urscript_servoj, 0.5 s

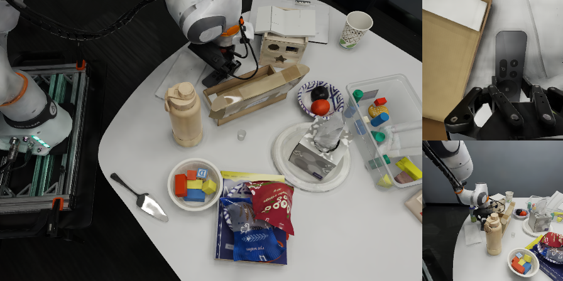R joints 17 37 5 -116 -7 154 -16, 549 220 10, 0 0 -100, -66 75 0, 48. Camera 468 -476 909, 3 43 -90, 100 -6 0
servoj([0.2897, 0.6508, 0.0793, -2.0288, -0.1190, 2.6924, -0.2782])
rq_move(113)

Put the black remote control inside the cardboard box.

servoj([0.2889, 0.6382, 0.0791, -2.0475, -0.1184, 2.7011, -0.2786])
rq_move(178)
